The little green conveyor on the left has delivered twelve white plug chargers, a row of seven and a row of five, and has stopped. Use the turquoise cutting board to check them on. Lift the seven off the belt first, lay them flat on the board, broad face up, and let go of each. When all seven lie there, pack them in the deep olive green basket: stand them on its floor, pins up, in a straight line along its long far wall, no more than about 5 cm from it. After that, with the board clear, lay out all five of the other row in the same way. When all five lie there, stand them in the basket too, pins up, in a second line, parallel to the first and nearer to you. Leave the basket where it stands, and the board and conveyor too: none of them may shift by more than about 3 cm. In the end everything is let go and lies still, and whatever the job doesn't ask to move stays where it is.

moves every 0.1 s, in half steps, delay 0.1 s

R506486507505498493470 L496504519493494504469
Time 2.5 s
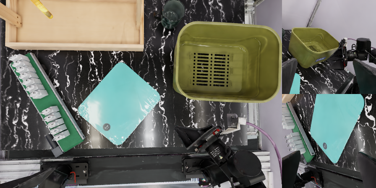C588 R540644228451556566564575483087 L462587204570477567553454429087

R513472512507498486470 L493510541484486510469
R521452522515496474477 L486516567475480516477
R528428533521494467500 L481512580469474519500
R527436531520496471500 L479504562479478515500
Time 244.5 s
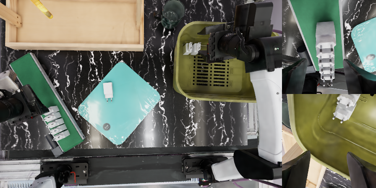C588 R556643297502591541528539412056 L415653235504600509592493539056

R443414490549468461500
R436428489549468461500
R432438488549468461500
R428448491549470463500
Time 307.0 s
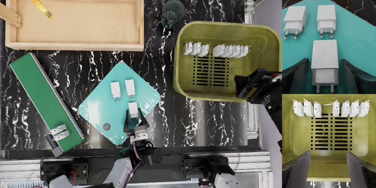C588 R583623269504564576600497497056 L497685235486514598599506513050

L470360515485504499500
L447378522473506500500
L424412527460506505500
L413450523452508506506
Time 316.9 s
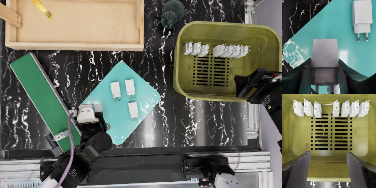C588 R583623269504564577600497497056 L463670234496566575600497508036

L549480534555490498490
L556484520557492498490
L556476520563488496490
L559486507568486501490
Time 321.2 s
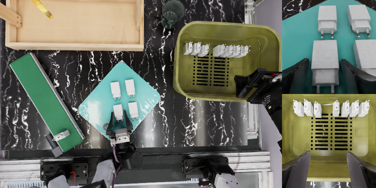C588 R583623269504564577600497497056 L482683232486514598599503514050

L468376511485504505500
L448408514471506508500
L431446519460508513500
L421472513447510512506
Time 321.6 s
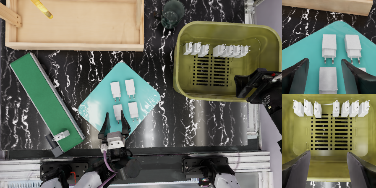C588 R583623269504564577600497497056 L477662236486518597599498515050

L417484506440512507506
L417490494437510502500
L416496482434510496500
L439512475444510498500
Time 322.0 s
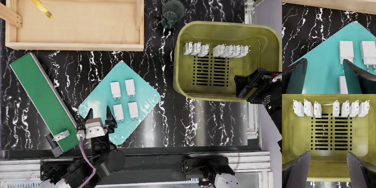C588 R583623269504564577600497497056 L464654239486539591599499516056

L439514464444508496500
L437510457443506492500
L449504462453504490500
L441492458454500486500
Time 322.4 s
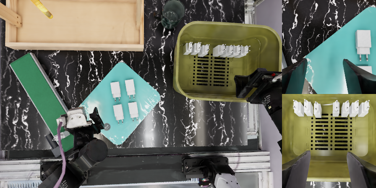C588 R583623269504564577600497497056 L453653238485559580598501518056

L442492449451502484500
L453498453456504487500
L445494447453502484500
L449496436449504483500
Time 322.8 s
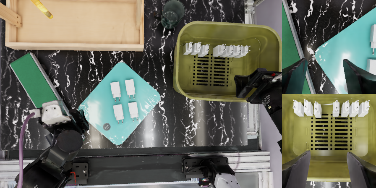C588 R583623269504564577600497497056 L444650234486572567597498523056

L465496444458506485500
L460494439457502483500
L464500430453504480500
L458504423447500475500
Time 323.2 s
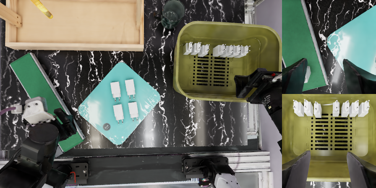C588 R583623269504564577600497497056 L436649229488585552596497527056

L458506423447496475500
L483512432456504477500
L498516435460506478500
L504512444464504477500
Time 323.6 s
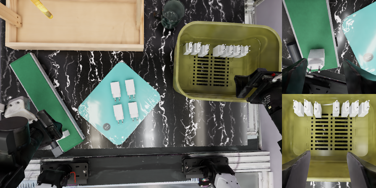C588 R583623269504564577600497497056 L428649222493594533594495535056

L503510450469502478500
L503508456473500479500
L508506461478502482500
L511506465482502482500
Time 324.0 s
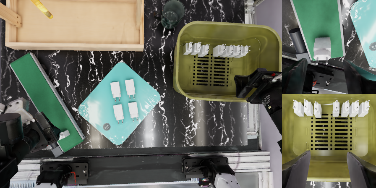C588 R583623269504564577600497497056 L425651217497598520592495538056

L512506469482502483500
L512506469484500483500
L512506469482500483500
L512504473486500485500
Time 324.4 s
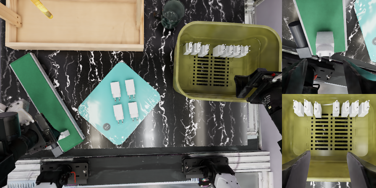C588 R583623269504564577600497497056 L425653215500599514592494539056

L513502477489500488500
L514500480494502489500
L515498482494502489500
L515498482494502491500
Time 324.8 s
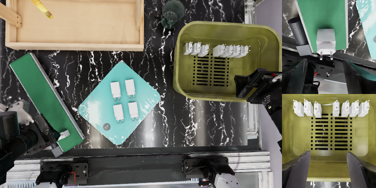C588 R583623269504564577600497497056 L425653214502599512592494540056

L513498483494502491500
L511498485496502493500
L508498490497502495500
L505498495
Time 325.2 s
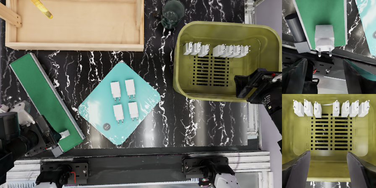C588 R583623269504564577600497497056 L426653212505599509592492539056

hold
hold
hold
hold
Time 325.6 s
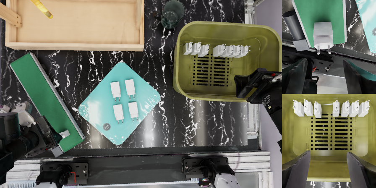C588 R583623269504564577600497497056 L427653211506599508592491539056

L500528498494502499500
L501550496485504499500
L501566494482506500500
L502566498482506500500
L503558505485504499500
L502548510490502500500
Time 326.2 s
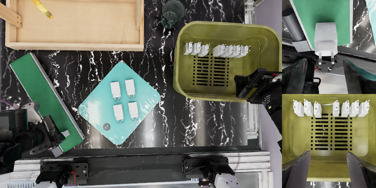C588 R583623269504564577600497497056 L427661210507600498592495538056

L502544508492502500500
L503540503492502500500
L502536502492502500500
L502534502492502500500
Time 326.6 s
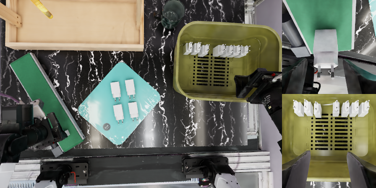C588 R583623269504564577600497497056 L427665210507600494592496538056

L502534502492502500500
L502534500492502500500
L502528500494502499500
L503522497
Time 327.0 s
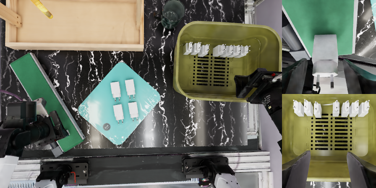C588 R583623269504564577600497497056 L427668211507599491592497538056

L503516497
L503514495
L503514495
L503514495
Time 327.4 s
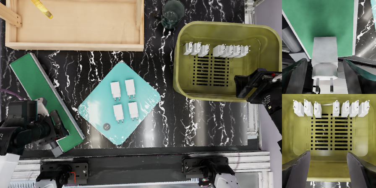C588 R583623269504564577600497497056 L427669211507599491592497538056

L503512495
L502508498
hold
hold
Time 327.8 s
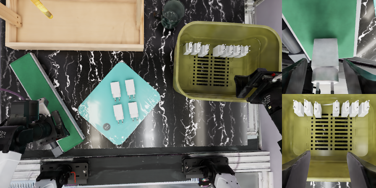C588 R583623269504564577600497497056 L427670211507599490592497538056

hold
hold
hold
L500500498498500500471
L500500500498500500471
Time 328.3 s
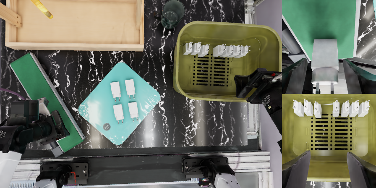C588 R583623269504564577600497497056 L427670211507599490592497538049

L502500500498500500479
L500500500500500500492
L500498500500500500492
L500498500500500500492
L498468502509500502490
L498438502519500502490
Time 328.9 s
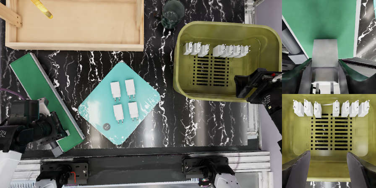C588 R583623269504564577600497497056 L427670211507599490592497538036

L503420516536502504490
L508410527551504509490
L518424537556506512490
L526444541554506515490
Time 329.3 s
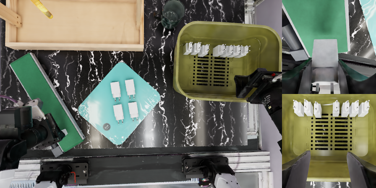C588 R583623269504564577600497497056 L429660212506599508594492533036

L531464555554502515490
L532476569559500516490
L537492576563496515490
L540500581567496514490
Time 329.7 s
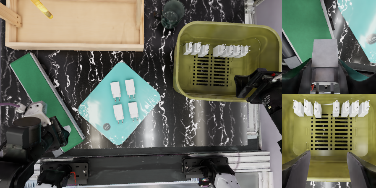C588 R583623269504564577600497497056 L435658217501596529597492523036

L546506588570494513490
L548506596574492512490
L554506597578492509490
L558506598579490507490
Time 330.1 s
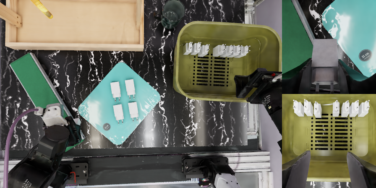C588 R583623269504564577600497497056 L443666222496587550599496514036

L561504591583490504490
L562500587583490504490
L562496574584490502490
L564488568586488499490
